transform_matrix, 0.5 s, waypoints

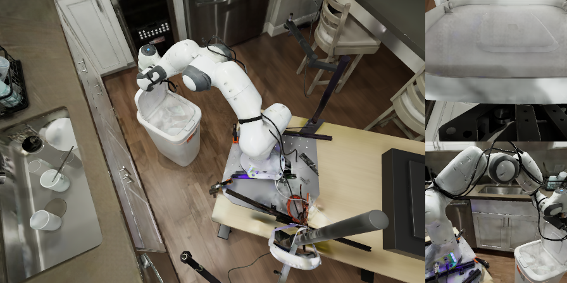R 728 -309 -125, 35 -11 -93, 31 95 1, 0. Camera 71 500 1046, 12 -42 -90, -96 -28 0
matrix: -0.886 0.307 0.346 0.728 0.289 0.952 -0.106 -0.309 -0.362 0.006 -0.932 -0.125; gripper: 0.000

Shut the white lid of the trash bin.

matrix: -0.917 0.292 0.270 0.643 0.279 0.956 -0.085 -0.280 -0.283 -0.002 -0.959 -0.138
